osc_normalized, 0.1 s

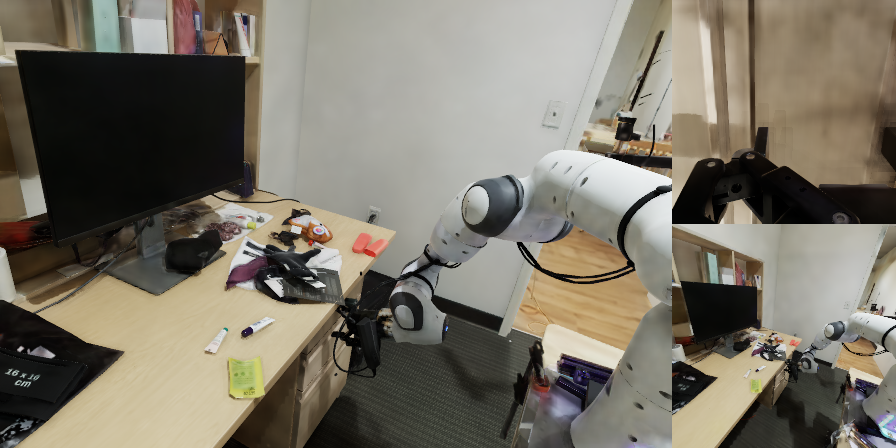R 658 -264 -177, 93 11 -36, 36 5 93, 83. Camera 183 597 597, 45 -79 -42, -83 -54 12

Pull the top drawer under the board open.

[-0.002, 0.000, 0.000, 0.000, 0.000, 0.000, -0.90]
